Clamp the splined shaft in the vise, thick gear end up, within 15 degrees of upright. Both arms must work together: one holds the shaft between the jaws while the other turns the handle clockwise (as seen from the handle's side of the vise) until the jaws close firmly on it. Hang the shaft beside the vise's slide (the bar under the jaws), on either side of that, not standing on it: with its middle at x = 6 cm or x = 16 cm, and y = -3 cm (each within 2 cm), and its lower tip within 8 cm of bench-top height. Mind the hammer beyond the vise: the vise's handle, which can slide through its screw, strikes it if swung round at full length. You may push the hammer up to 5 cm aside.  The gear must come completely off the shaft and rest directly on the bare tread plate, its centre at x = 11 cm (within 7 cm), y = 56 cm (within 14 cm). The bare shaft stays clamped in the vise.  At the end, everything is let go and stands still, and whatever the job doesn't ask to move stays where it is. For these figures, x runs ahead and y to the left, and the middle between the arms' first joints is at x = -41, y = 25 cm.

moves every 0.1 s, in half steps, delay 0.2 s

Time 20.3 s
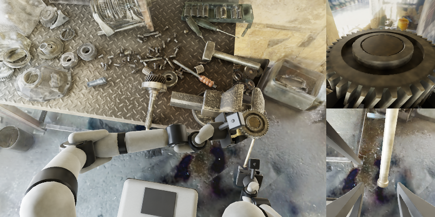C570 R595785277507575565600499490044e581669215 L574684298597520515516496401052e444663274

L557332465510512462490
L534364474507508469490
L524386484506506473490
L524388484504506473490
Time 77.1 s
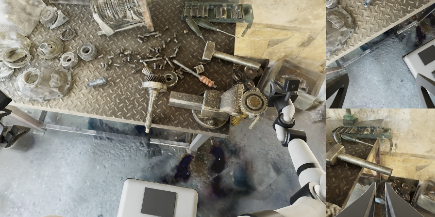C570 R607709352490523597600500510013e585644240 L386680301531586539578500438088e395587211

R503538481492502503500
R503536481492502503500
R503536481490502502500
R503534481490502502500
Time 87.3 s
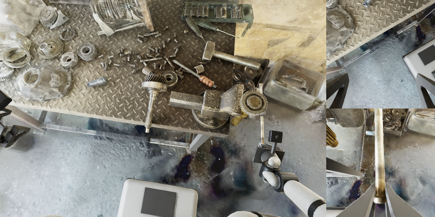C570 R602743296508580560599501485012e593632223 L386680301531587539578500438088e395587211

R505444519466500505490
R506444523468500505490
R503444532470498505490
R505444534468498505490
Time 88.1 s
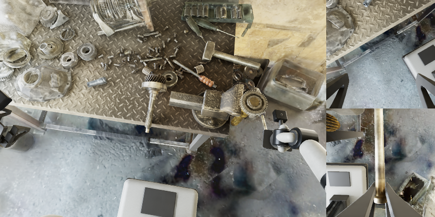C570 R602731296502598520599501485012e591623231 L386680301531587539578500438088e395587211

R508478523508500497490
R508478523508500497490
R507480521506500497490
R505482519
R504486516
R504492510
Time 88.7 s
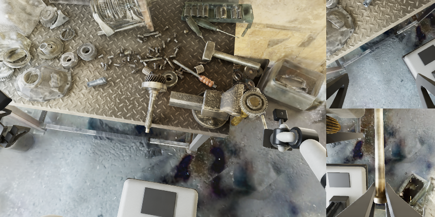C570 R602729297502598521599501485012e591623231 L386680301531587539578500438088e395587211

R505494505
R505496503
R502498502
hold
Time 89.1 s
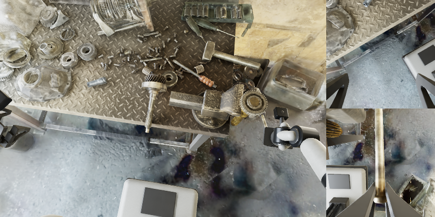C570 R602728299502597522599501485012e591622231 L386680301531587539578500438088e395587211

hold
hold
R502500500500500500540
R502500500500500500540
R497504494498500502540
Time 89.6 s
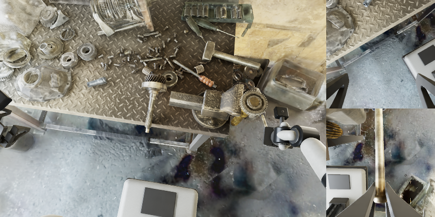C570 R602727300503597523599501485017e591622231 L386680301531587539578500438088e395587211

R489532465490500504540
R490536463490500504538
R494522477494500503525
R499504492498500502508
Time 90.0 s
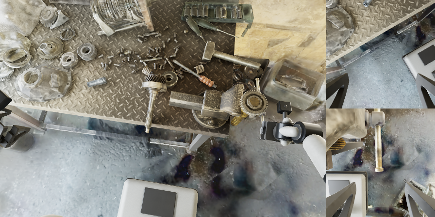C570 R603726301503597525599500485081e591621231 L386680301531587539578500438088e395587211

hold
hold
hold
R496470486502492502500
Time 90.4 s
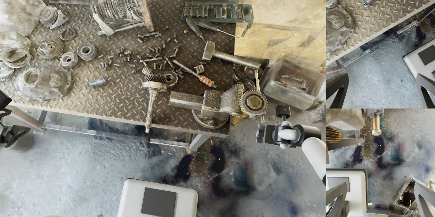C570 R603727300504597524599500484089e592621230 L386680301531587539578500438088e395587211

R494440473504484501500
R500424484508474501500
R507426503512470498500
R497438509512468500500
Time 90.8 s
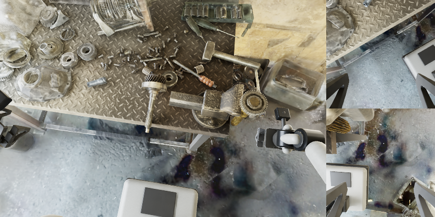C570 R601719296498596526600503494089e592615225 L386680301531587539578500438088e395587211

R489448508510466502500
R490450516512466502500
R487448520514468502500
R480454525512466502500
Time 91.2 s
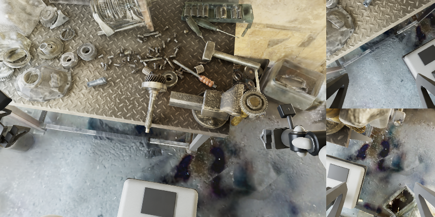C570 R600709298490594531598505518089e592608220 L386680301531587539578500438088e395587211

R476458528510466502500
R471466535512468502500
R469474535512472500500
R474482530508478501500
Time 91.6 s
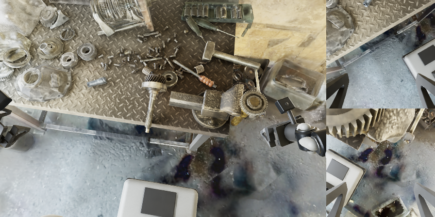C570 R595702302480592535592505539089e592605218 L386680301531587539578500438088e395587211

R474484528506482501500
R476484530506484501500
R482488525506486501500
R483490521506488501500
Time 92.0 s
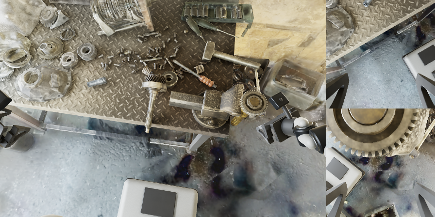C570 R591700306475590535587504550089e592605218 L386680301531587539578500438088e395587211

R489492518504492499500
R490492516504492499500
R491490518504492499500
R491490518504492499500
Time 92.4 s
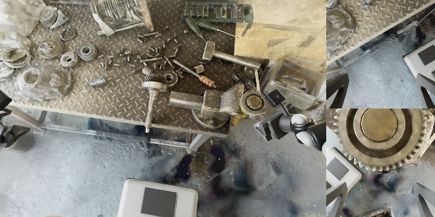C570 R588699308472589535584504555089e592605219 L386680301531587539578500438088e395587211

R491490518504492499500
R492492513504494499500
R498494510
R499494508
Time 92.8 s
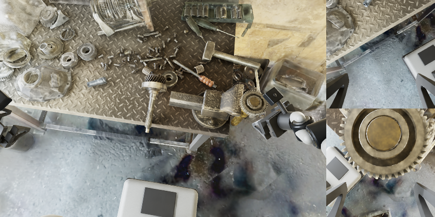C570 R587699310471589535582504558089e592605220 L386680301531587539578500438088e395587211

R499494508
R497494509
R497494507
R499496504
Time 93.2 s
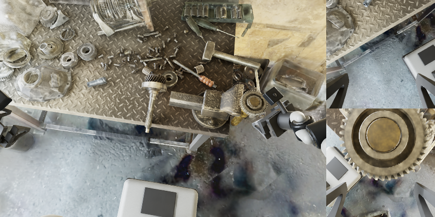C570 R587698310471589535581503558089e592605220 L386680301531587539578500438088e395587211

hold
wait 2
R489496522
R480494538
R475494536
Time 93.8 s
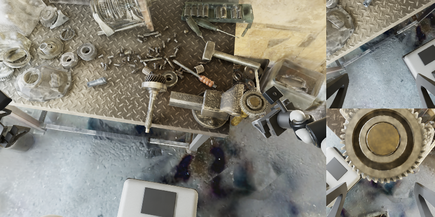C570 R587698312471589536581503558089e592606221 L386680301531587539578500438088e395587211

R478500526
R487504520
R487502520
R486502516
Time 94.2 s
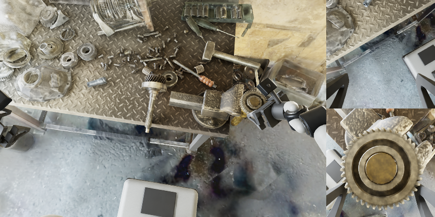C570 R583697319470589536580503560089e591607226 L386680301531587539578500438088e395587211

R492504511
R492502511
R492502511
R493502509
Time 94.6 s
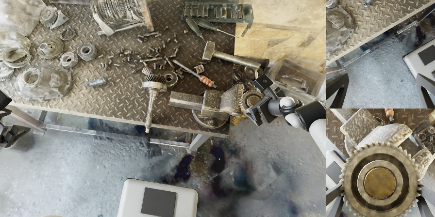C570 R580697321470589536580503560090e590608228 L386680301531587539578500438088e395587211

R492502511
R492502511
R493502509
R497500505
